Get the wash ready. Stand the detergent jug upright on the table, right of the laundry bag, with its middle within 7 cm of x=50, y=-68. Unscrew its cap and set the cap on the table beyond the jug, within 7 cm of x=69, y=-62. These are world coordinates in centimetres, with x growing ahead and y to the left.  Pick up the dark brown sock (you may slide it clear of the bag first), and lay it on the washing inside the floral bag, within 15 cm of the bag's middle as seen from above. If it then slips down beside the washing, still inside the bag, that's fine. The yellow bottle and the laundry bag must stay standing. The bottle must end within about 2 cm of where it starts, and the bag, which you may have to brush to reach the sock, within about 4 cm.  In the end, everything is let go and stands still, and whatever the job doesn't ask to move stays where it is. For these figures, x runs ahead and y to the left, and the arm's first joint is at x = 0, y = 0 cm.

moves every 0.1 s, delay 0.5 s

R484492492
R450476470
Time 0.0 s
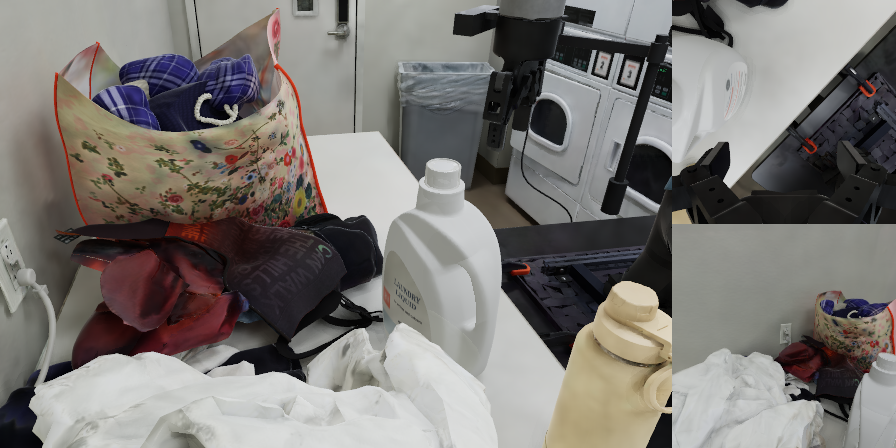C530 R563566417501600501560499580085

R419467443499500500500
R424474439
R460489463
R490498488
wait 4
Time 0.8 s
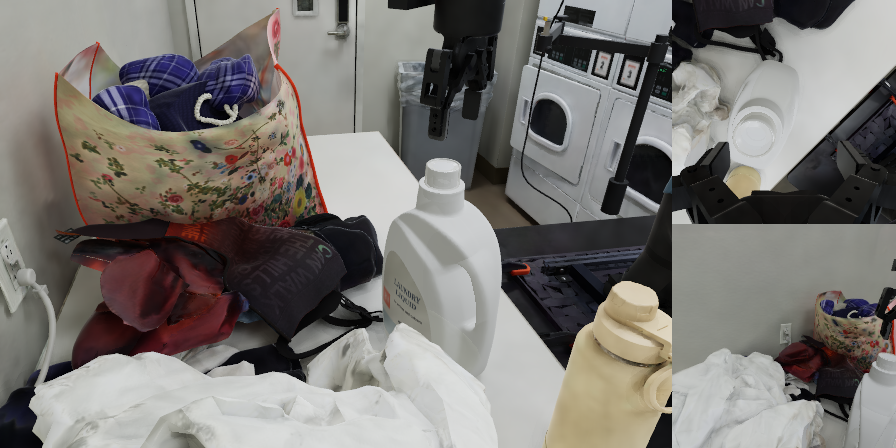C530 R537555398500600500560500580085

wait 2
R500506498500500500477
R499511496500500500477
R499514494499500500478
R499512494499500500492
R499511495
R498510496
R499509497
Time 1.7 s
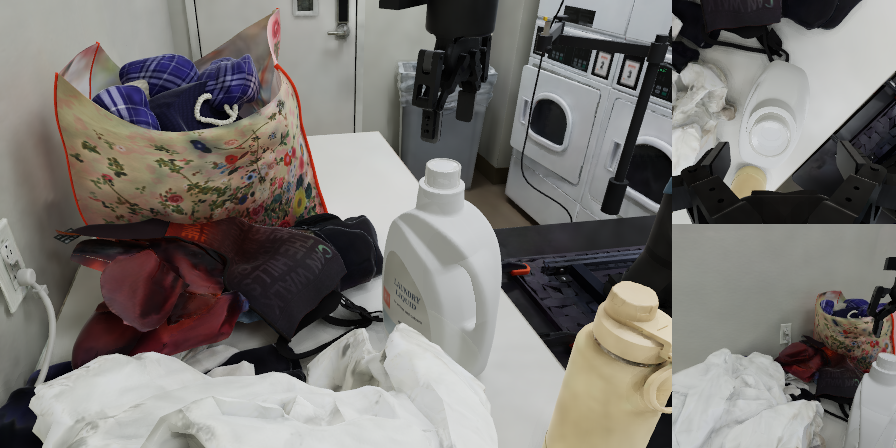C530 R537557397500600500560500580070

R499508498
R500508499
R500508500
R500508500
R500507499
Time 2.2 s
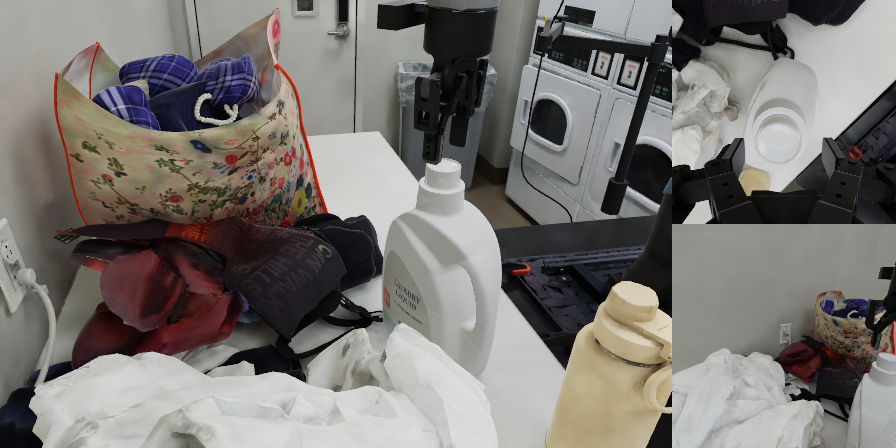C530 R537561395500600499560501580062

R500507499
R500506500
R500506500
R500505500
R500505500
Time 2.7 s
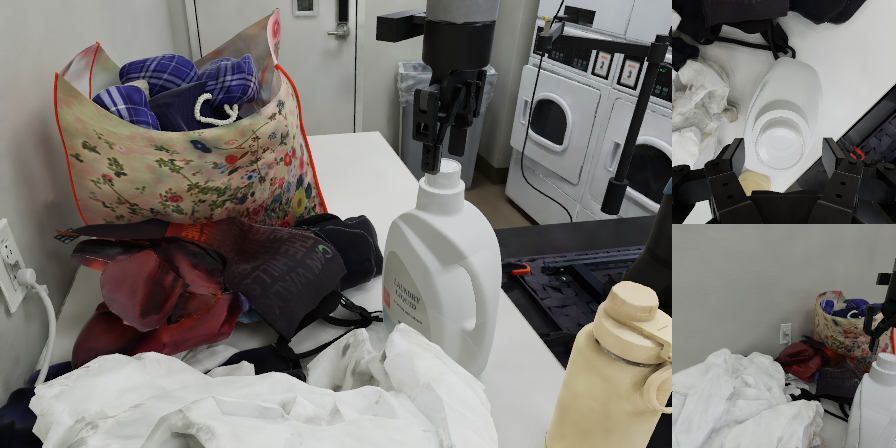C530 R537564395500600499560501580062

R500504500
R500504500
R500504500
R500505500
R500505500
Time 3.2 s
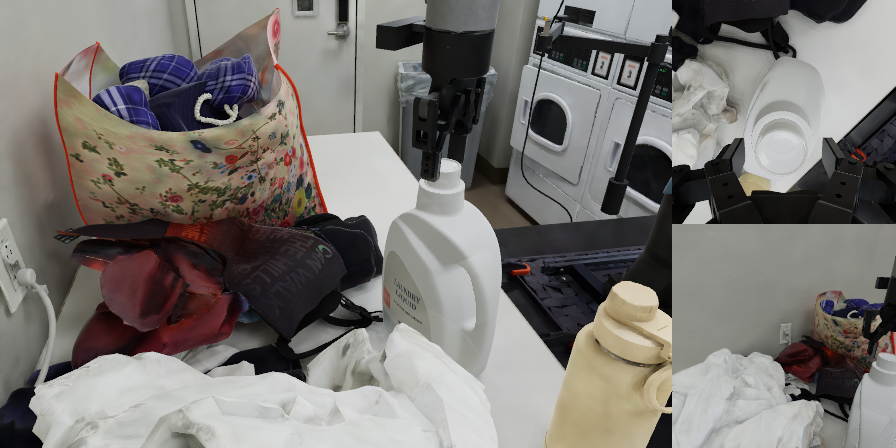C530 R537566395500600499560501580062

R500504500
R500504500
R500504500
R500505500
R500504500
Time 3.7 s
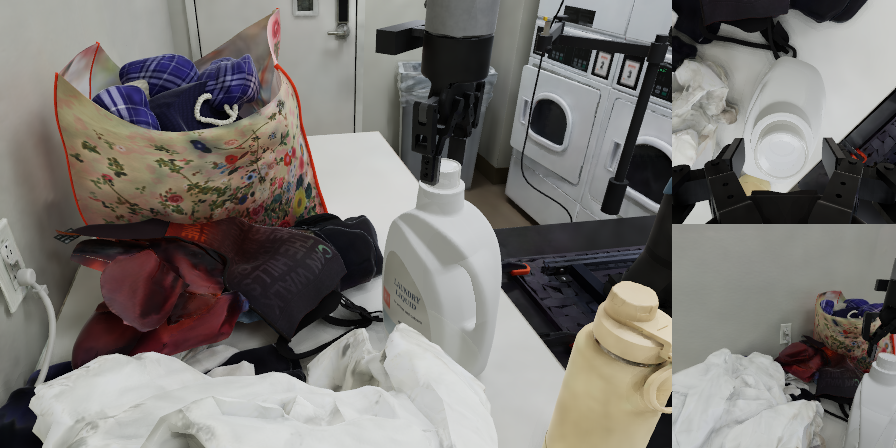C530 R537567395500600499560501580062

R500503500
hold
hold
hold
hold
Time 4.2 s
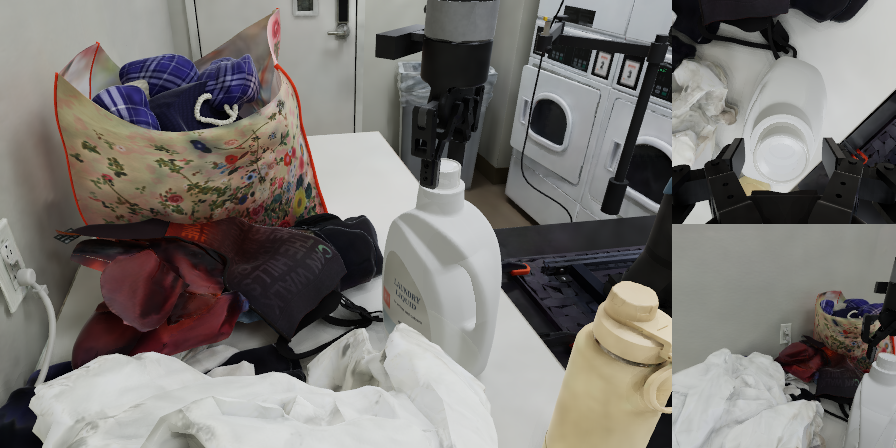C530 R537568395500600499560501580062

hold
R500500500500500500460
R500500500500500500460
R500500500500500500460
R500500500500500500460
R500500500500500500460
R500500500500500500460
R500500500500500500460
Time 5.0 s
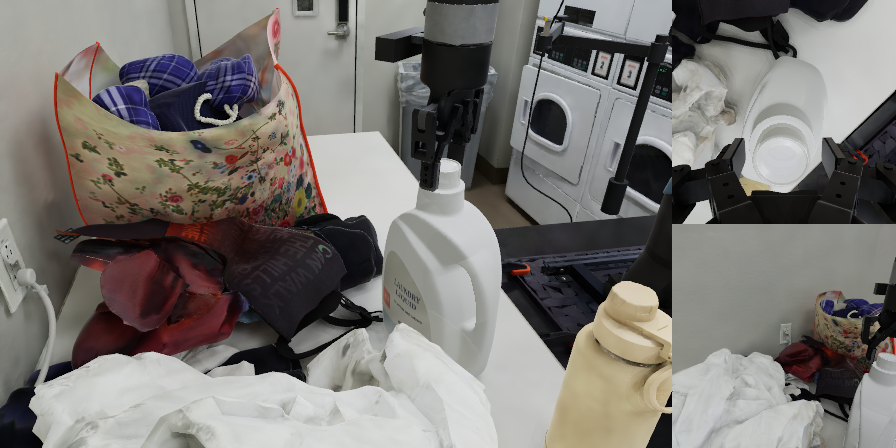C530 R537569395500600499560500580054

hold
hold
hold
hold
hold
